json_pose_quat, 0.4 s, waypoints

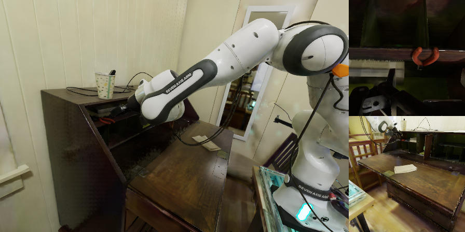R 803 120 181, 77 -1 -64, 1 100 0, 88. Camera 353 600 427, 32 -89 -32, -91 -38 16
{"arm": {"position": [0.803, 0.120, 0.181], "rotation": [0.425, 0.003, 0.905, -0.004], "gripper": 0.088}}

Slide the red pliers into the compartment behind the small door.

{"arm": {"position": [0.836, 0.125, 0.166], "rotation": [0.457, -0.005, 0.889, 0.004], "gripper": 0.072}}
